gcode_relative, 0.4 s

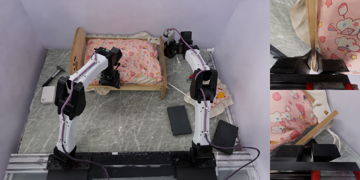R 620 -198 102, 58 61 -54, 73 -69 1, 0. L 371 81 116, 2 1 -100, 100 -1 2, 12. Camera -173 19 969, 52 -3 -86, -2 -100 3

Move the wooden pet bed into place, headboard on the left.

T1 G91 G1 X-15.4 Y-36.2 Z26.6 A1.4 B0.5 C-1.6 S13.0
T2 G91 G1 X3.6 Y-0.8 Z2.7 A-0.8 B-0.1 C-2.1 S31.5
